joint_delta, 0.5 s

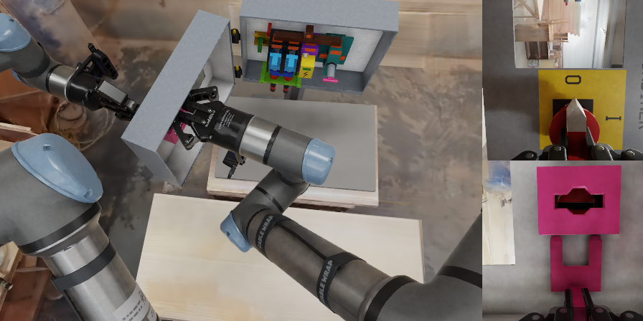R joints -41 -132 -94 45 110 179, 564 258 1210, 36 93 -1, -93 36 0, 13. L joints -59 -144 -52 -164 52 89, 591 334 1118, -35 -94 0, 1 0 100, 17. Camera 247 80 1769, 35 5 -94, 5 -100 -3

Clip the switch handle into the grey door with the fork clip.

R500500500500500500487 L498503497503500500483
